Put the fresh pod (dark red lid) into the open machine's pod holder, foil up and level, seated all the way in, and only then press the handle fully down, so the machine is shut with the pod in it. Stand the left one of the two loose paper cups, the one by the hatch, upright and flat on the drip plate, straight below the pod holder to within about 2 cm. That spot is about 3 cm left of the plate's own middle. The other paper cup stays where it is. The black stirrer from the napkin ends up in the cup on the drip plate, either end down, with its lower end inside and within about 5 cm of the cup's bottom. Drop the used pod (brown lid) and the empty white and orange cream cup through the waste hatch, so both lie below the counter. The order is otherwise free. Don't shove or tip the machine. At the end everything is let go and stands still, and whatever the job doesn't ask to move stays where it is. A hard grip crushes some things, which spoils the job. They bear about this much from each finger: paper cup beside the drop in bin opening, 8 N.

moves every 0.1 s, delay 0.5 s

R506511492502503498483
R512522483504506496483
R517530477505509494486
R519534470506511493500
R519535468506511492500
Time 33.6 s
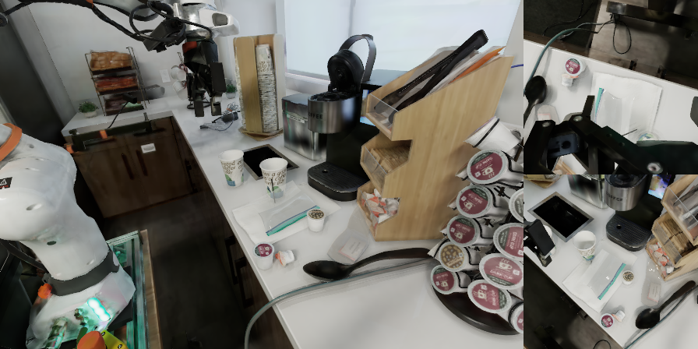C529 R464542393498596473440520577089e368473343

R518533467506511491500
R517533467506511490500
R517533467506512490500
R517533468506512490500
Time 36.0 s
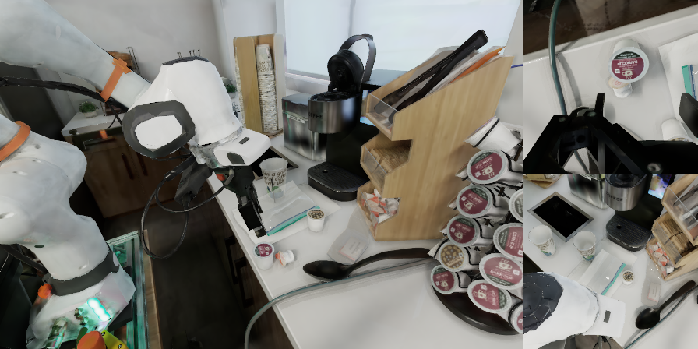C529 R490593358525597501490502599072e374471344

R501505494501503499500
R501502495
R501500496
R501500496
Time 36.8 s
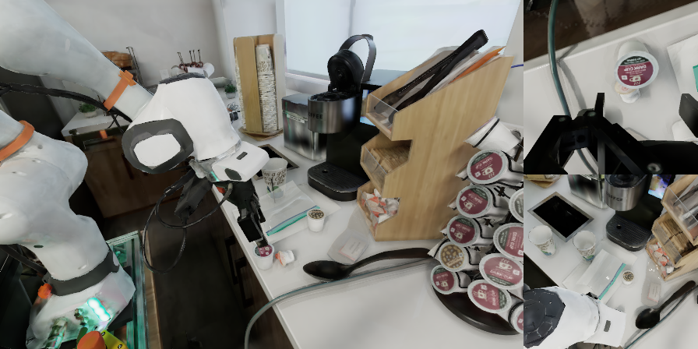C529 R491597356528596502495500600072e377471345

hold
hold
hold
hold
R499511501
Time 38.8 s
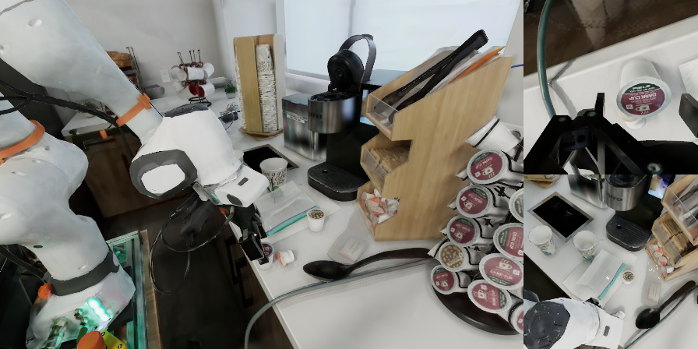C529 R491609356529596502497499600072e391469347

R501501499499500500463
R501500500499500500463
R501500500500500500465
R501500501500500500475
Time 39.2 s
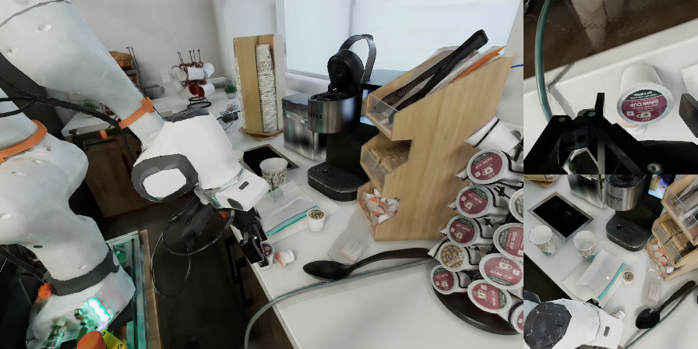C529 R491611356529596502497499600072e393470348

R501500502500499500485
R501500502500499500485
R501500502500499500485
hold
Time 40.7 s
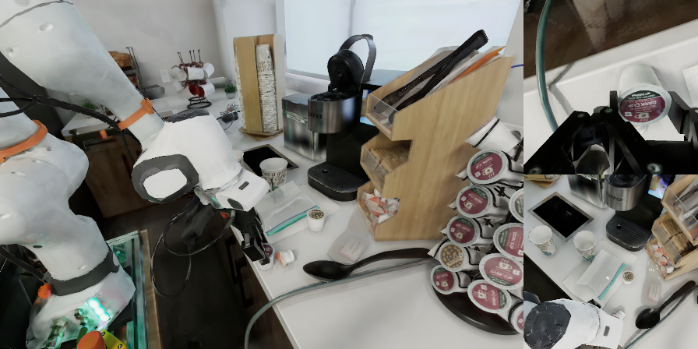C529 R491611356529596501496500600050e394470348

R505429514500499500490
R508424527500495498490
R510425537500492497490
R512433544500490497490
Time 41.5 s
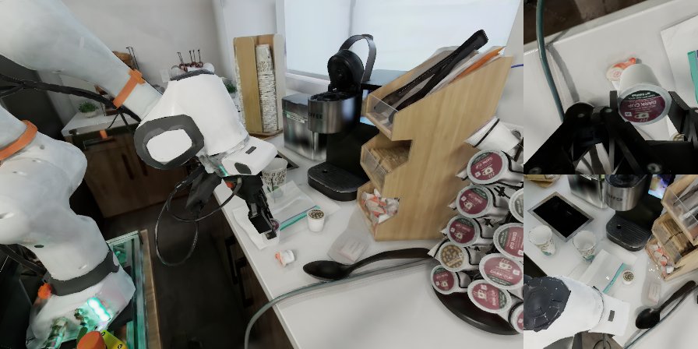C529 R496593361530595502493500600050e381470346

R523446546499489499490
R525448546499489499490
R526449546498490499490
R527449546498490499490
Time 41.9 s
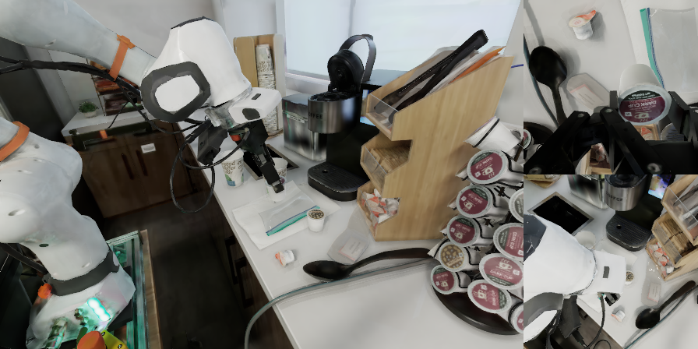C529 R502575377534594507481500598050e374471344

R528449546498489499490
R528449546498489499490
R529450545498489499490
R528457540498491500490
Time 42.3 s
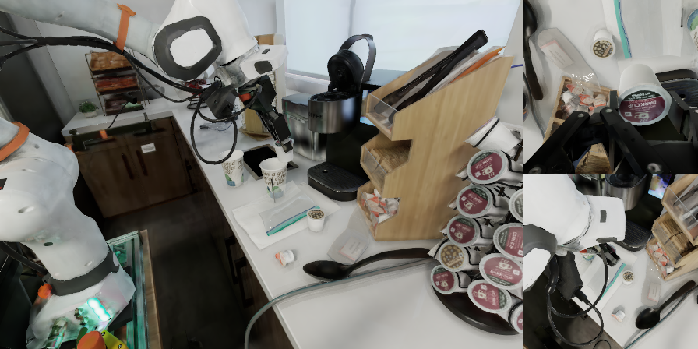C529 R508559392537592512469500595050e377471344

R528464536498492500490
R530475533498494501490
R532482532498496501490
R533487531498498501490
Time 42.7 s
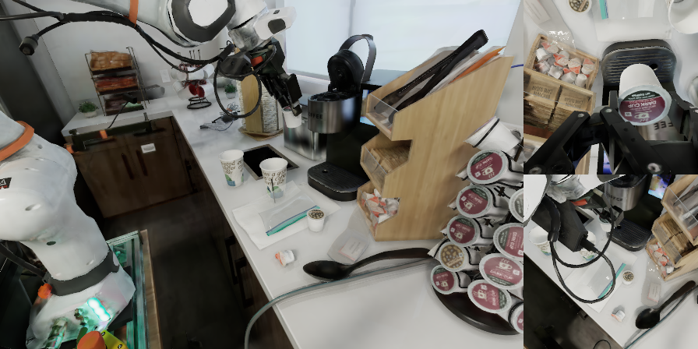C529 R516541410539591517456502590050e384470347

R535494530
R535498527
R532500522498501502490
R529500518498502502490
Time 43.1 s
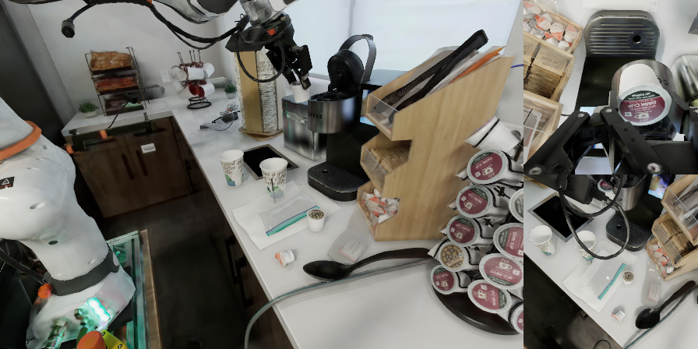C529 R523533421539590519450503586050e392469351

R521498509498503502490
R517497506498503501490
R514497503498503501490
R512497502498504501490
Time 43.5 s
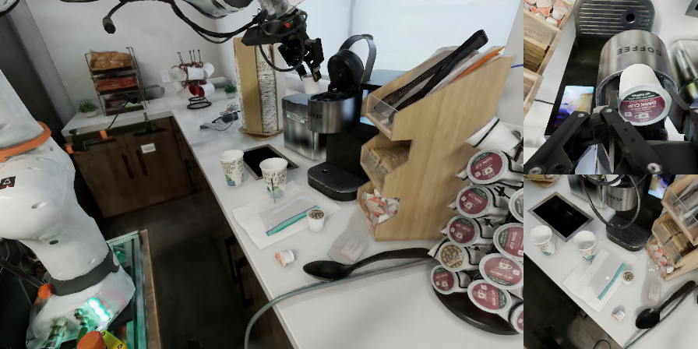C529 R531531431539590520447503585050e402471358

R511497501498504501490
R511497500498504501490
R511497499498504501490
R511497499498504501490
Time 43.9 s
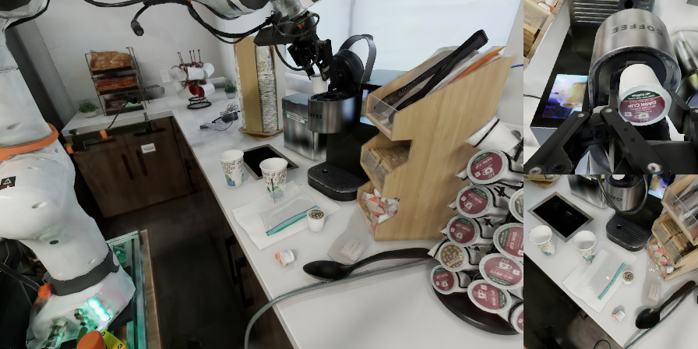C529 R537532437538590521446503584050e409473362

R510497498498504501490
R508497496498504501490
R505497494498504501490
R504496492498504501490
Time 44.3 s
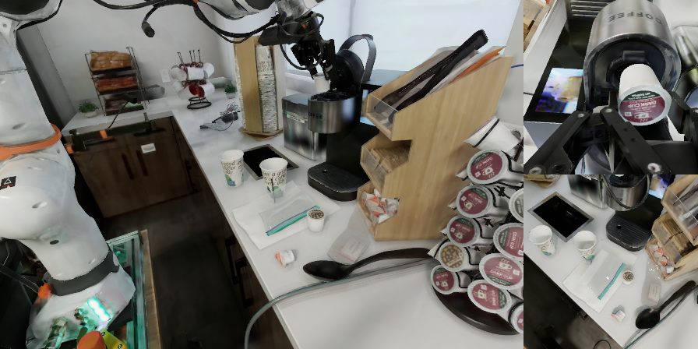C529 R540533440538590521446503584050e412474364

R502496491498504501490
R502496491498504501490
R502496491498504501490
R502497491498504500490
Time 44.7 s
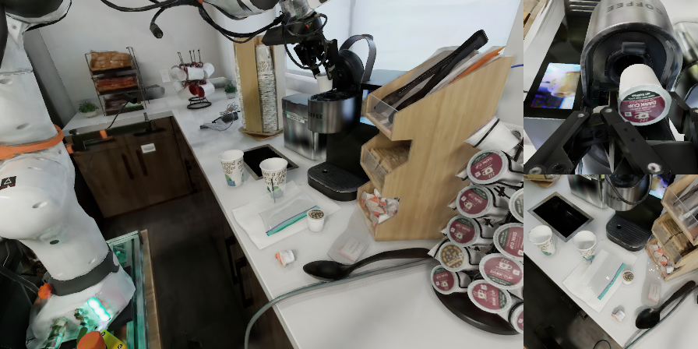C529 R542533442537590521446503584050e415475366

R503498493498503500490
R503500494
R502500496
R502500498
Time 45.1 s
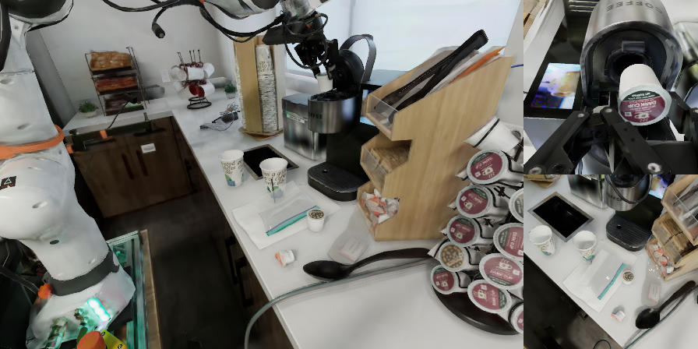C529 R542533442537591520446503584050e415475366

hold
hold
hold
hold
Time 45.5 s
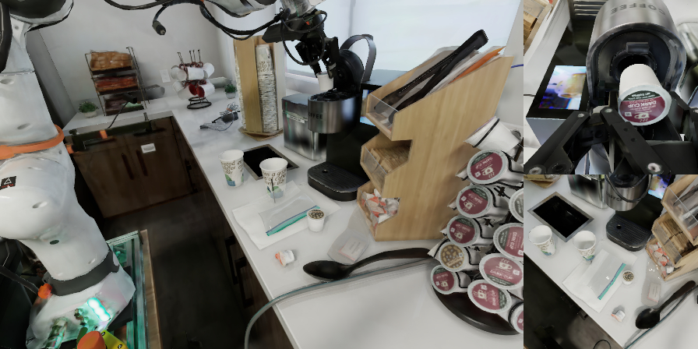C529 R542532440537591518449504586050e415475366

R502504503501501499490
R505508507
R505512507
R506514507
R505515507
R504515506
R503516505
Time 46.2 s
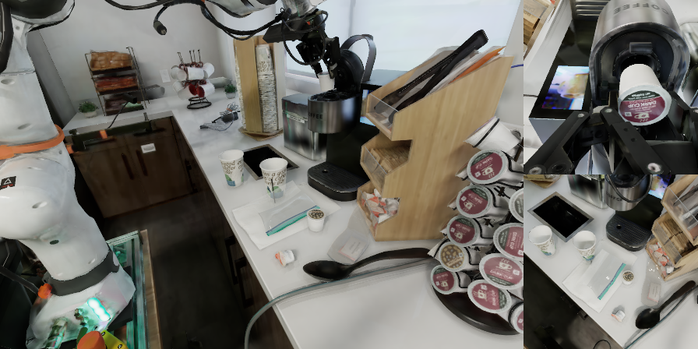C529 R543532440537591517449504586050e416475366

R502517504
R501516503
R500514502
R499513501
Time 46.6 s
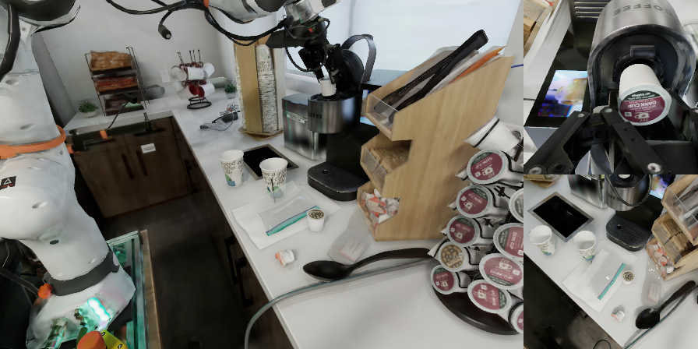C529 R544536440536592517450504586050e417476367

R499512501
R499512501
R499510500
R499508500
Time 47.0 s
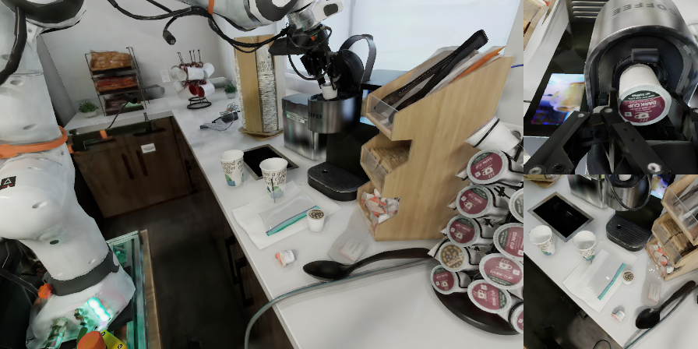C529 R545541441536592517450504586050e419477368

R498507500
R498506500
R498504500
R498503500501500498514
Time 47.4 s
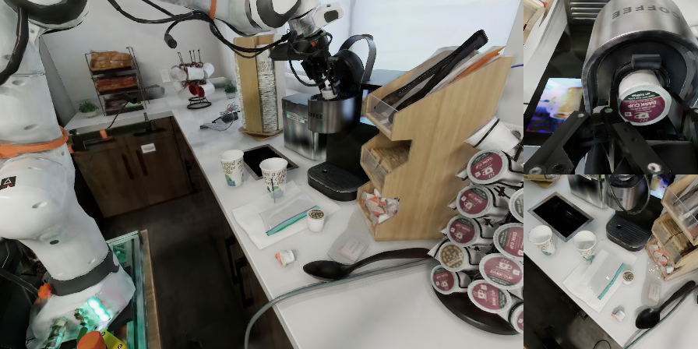C529 R546544442536592517450504586050e420477368

R498503500501500498513
R498502500501500498513
R498503500501500499506
R497502500
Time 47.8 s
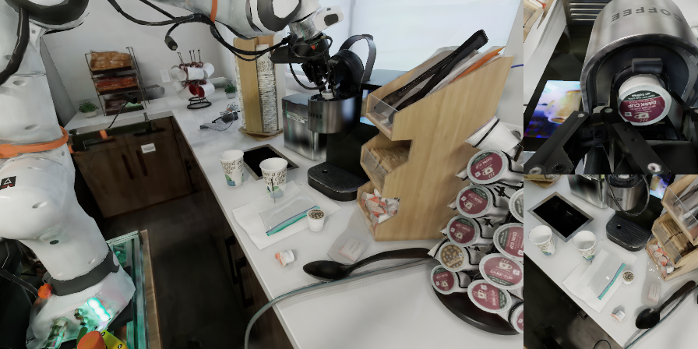C529 R546545442536592517450504586050e420477369

R497501499
R497499499
R497498499
R497498499
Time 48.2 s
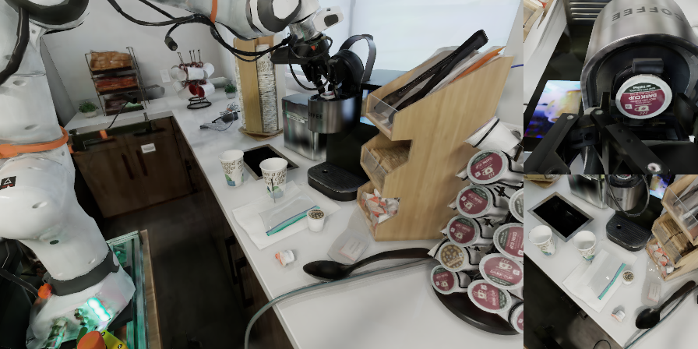C529 R546545442537591517450504586063e420477369

R498498499
R498499499
hold
hold
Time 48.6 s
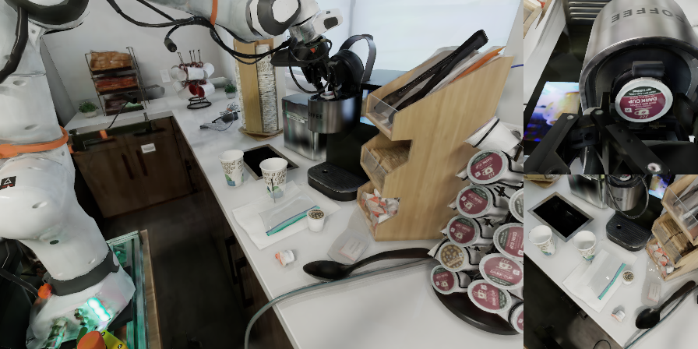C529 R546546442538591517450504586063e420477369

hold
hold
hold
R496486497
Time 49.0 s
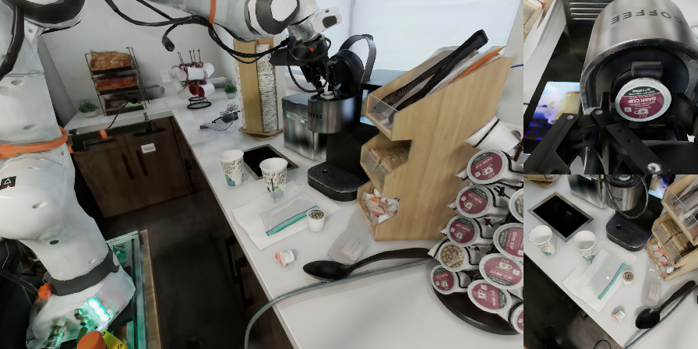C529 R545546442538591517450504586063e419477368

R492471494
R490461492502500499460
R489457492503500498460
R491460494504500497460
R491466496505499497460
R492471497505499497460
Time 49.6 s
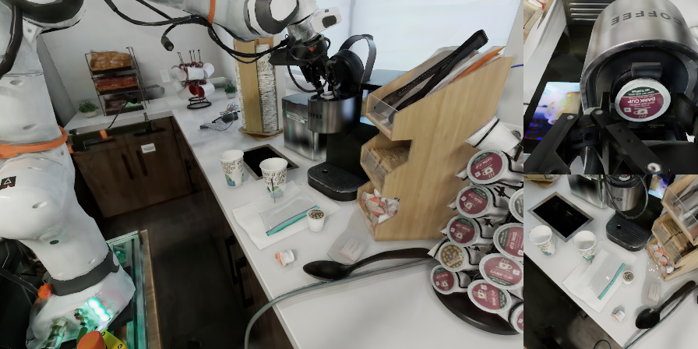C529 R545545441538591518450504586063e418476368

R494473498506499496470
R498472500506498495479
R500472501506498495489
R506463504507498493500
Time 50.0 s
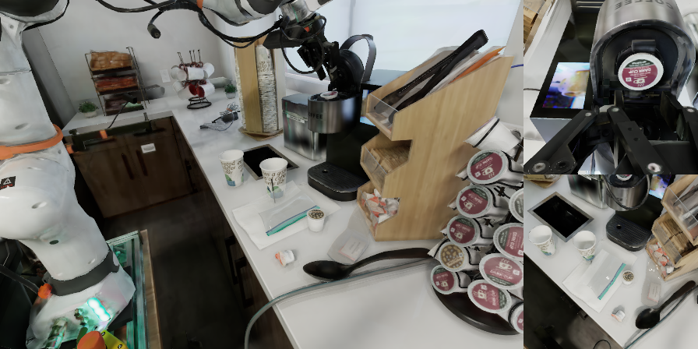C529 R543531440543588521451504587031e413474364

R512454508507497491500
R522450514507497489500
R531449519507497488500
R539459524506497491500
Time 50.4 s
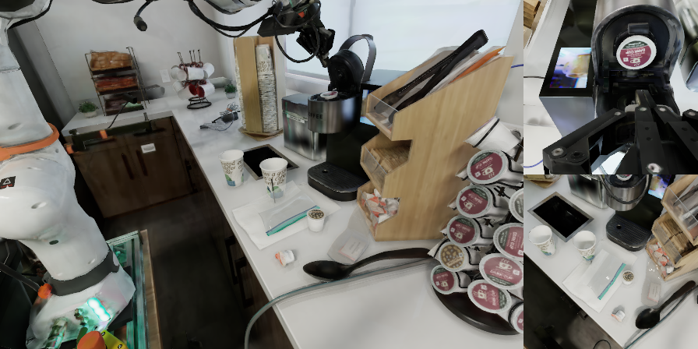C529 R542522439547585525452501587000e409472362

R547470528504497493500
R551480530503498495500
R555486532503498495500
R557489534502498495500
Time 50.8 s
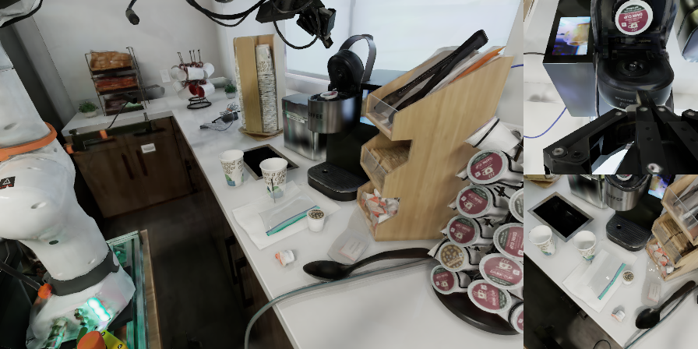C529 R545510441554579530452500587000e408472361

R556489533502498496500
R556492534502498495500
R556496534502498496500
R553500532501498496500
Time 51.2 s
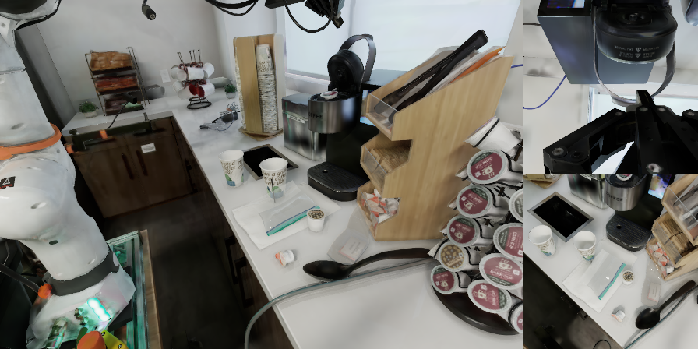C529 R553501446560573534451500587000e413474364

R545510527501498498500
R536518521
R527522517
R518515513
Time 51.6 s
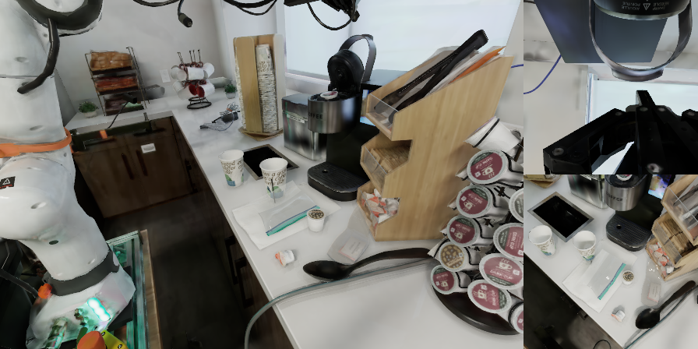C529 R566498453563569536451499587000e425480371

R514512511499497499500
R511510510499497499500
R510511509499497498500
R510511509499497498500
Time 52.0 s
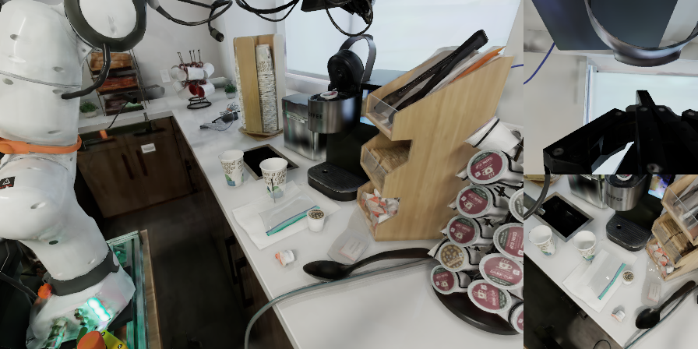C529 R577503459564568536452499588000e435489377

R510511509499497498500
R509512508499497498500
R509511508499497498500
R508511507499497499500
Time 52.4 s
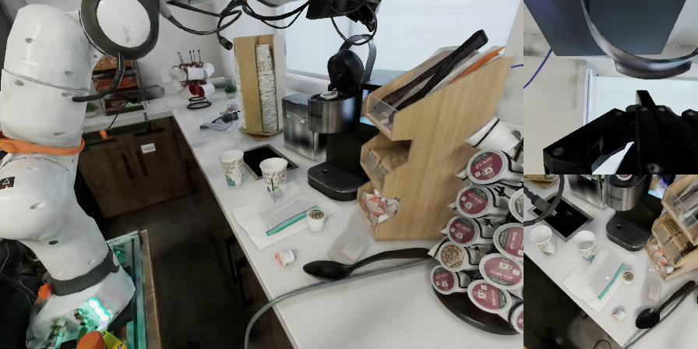C529 R579506460564568536452498588000e438491379

R507509506499497499500
R506506506499497499500
R505503506499497498500
R505502506499497498500
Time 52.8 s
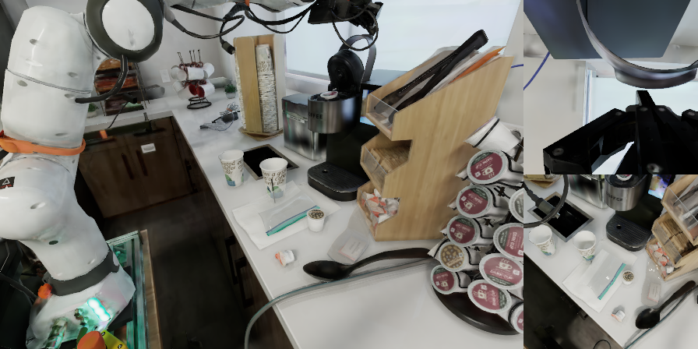C529 R581509461564568537452498587000e439492379

R504502506499497498500
R504503506499497498500
R504503505
R504502504
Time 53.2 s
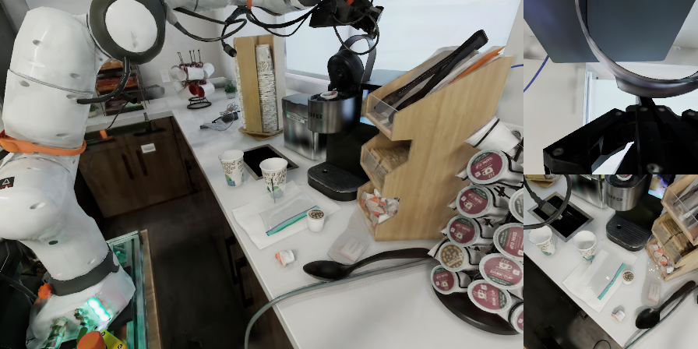C529 R581511461564568536452498588000e440493379

R503500503
R501498502
R500498501
hold
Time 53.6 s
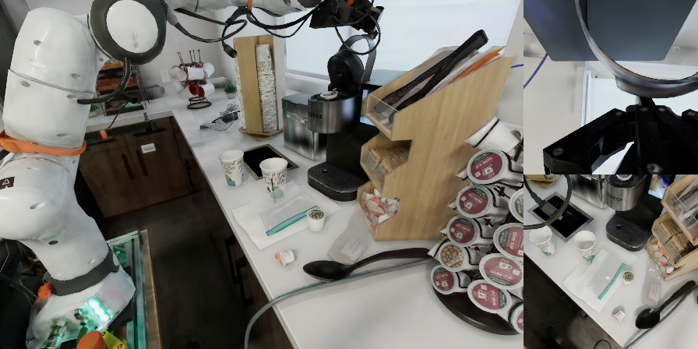C529 R582511462564567537450500587000e440493380

hold
hold
hold
R495505497
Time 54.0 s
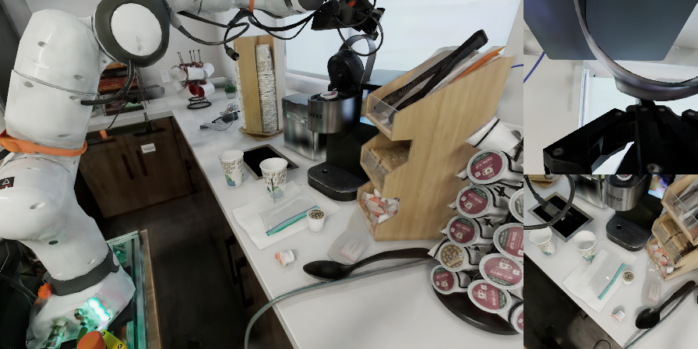C529 R583511463564567538449500586000e441494380

R490509494
R481506489
R472502484
R460496476
R450492470
R448494468
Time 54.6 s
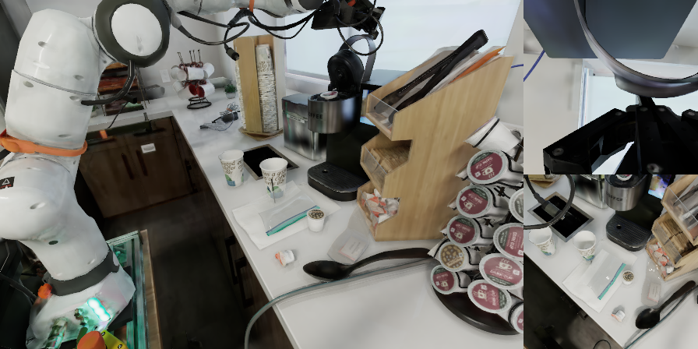C529 R583511463564567538449500586000e441494380

R443501464498501503500
R441508462498501504500
R440513461498501504500
R439521461498501504500
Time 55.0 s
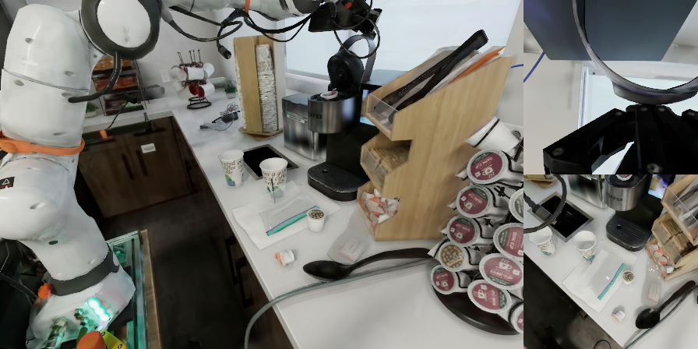C529 R580511462565565539449500586000e437490378

R439528461498501503500
R440531462499501503500
R443536463499501503500
R445539463499501503500
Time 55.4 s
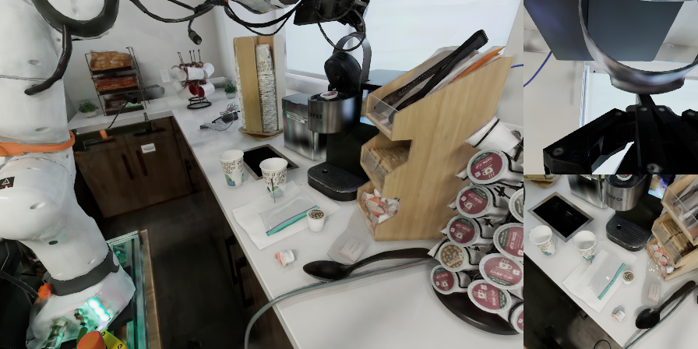C529 R569506456566565539449500586000e426481371

R448539464
R451542466497500505500
R454542468495500507500
R459539471494500508500
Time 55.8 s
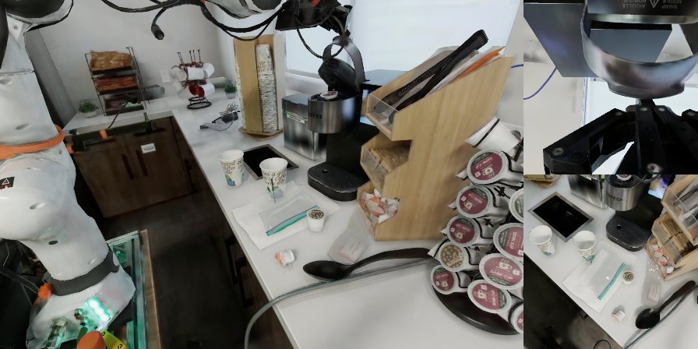C529 R555510448565566538449500586000e413474364

R467529476495501507500
R473526479496501505500
R478524482497501504500
R482521484498501503500
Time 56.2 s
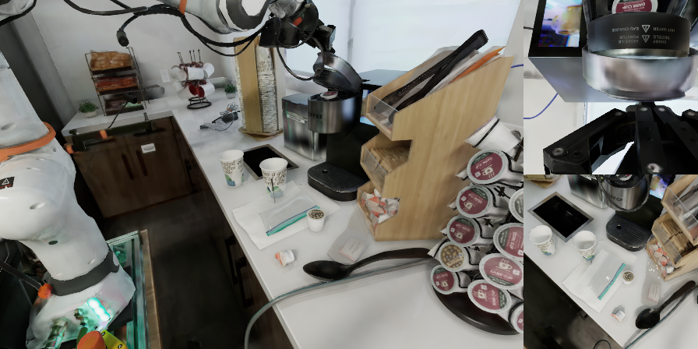C529 R545519442563568538449499586000e405471360

R484520486
R486517487
R488515488
R488514488
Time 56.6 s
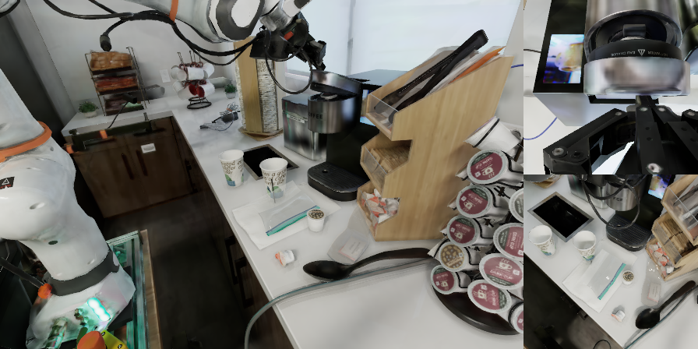C529 R538528438559573535449499586000e401470357

R489511489
R489511489
R489513489
R489514489
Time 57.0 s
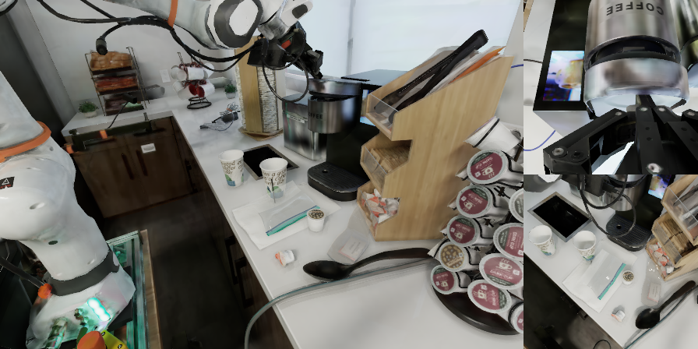C529 R537533437557574534449499586000e400470357

R489514489
R489514489
R489514489
R489514489
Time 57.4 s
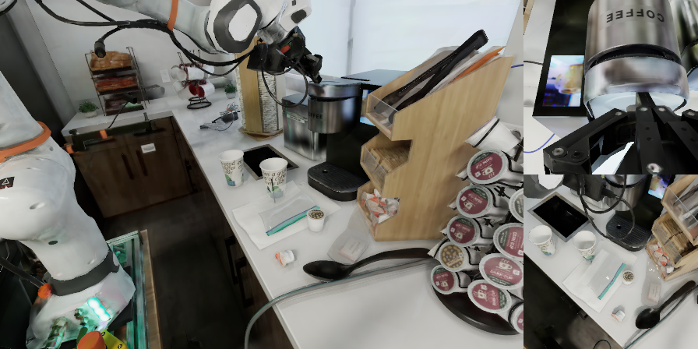C529 R536534437558574535449499586000e400470357

R489514489
R490513489
R491512491
R492512493
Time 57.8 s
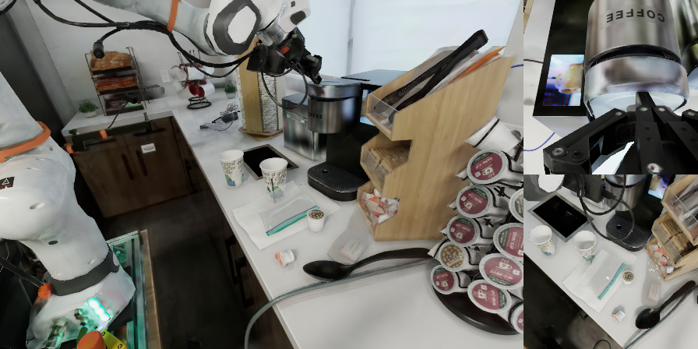C529 R536534437558573535449499586000e400470357

R494511494
R495509496
R496509496
R496509496
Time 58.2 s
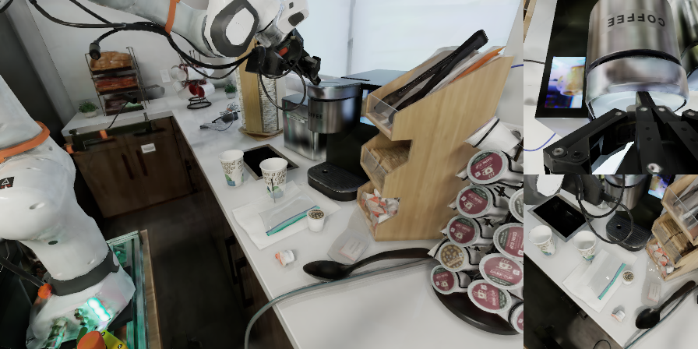C529 R535535436559573535449499586000e399470356

R496508497
R497508497
R497508498
R498508498
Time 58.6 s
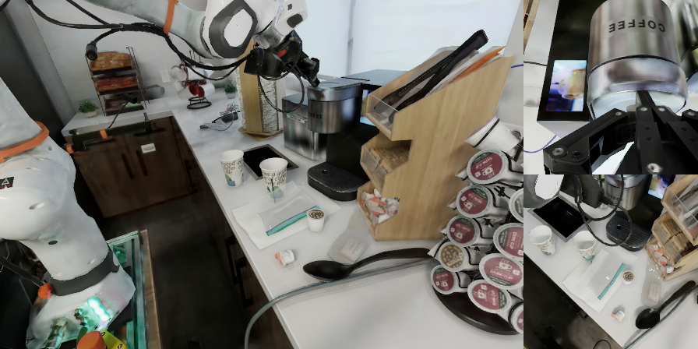C529 R535535435559573535450499586000e398470356

R498508498
R498508498
R498508498
R498508498
R498508498
R498508498
R498508498
R487506487499500502540
R477505476499501502540
R471504470498501502540
R473513463497503505540
R479518461496505508540
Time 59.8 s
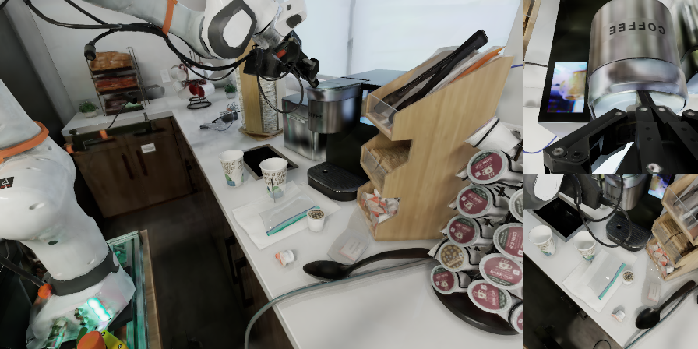C529 R534536435559573535450499586000e397470355

R487516462497507508540
R493515463497508508532
R496515464497509508523
R497515466498510508513
